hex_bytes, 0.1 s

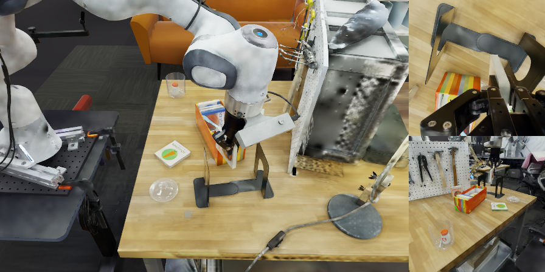R 78 529 535, -6 99 14, -89 2 -46, 14. Camera 724, 0 67 74, 100 0 0

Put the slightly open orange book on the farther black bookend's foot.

81F80B7FC800800800FFD
